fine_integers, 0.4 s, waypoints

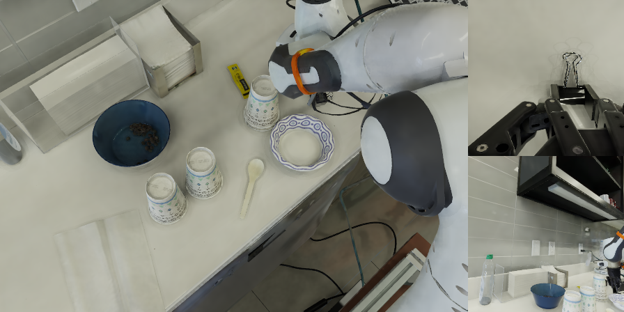R 495 -309 14, -9 -15 -99, -85 53 -1, 32. Camera 165 233 882, 34 -29 -89, -64 -77 0
49508,-30852,1354,14464,-26188,1314,3162

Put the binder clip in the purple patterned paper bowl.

49263,-30730,2600,14613,-26061,1207,3
